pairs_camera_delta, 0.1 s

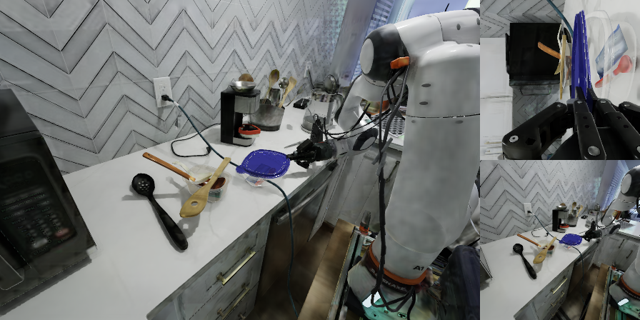R 193 -10 797, -97 17 -20, 4 84 55, 8. Camera 488, 5 -85 -53

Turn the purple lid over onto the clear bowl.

position x=-3 y=-2 z=+8 rotation rx=+0.4 ry=+1.0 rz=+1.1 grip=-8
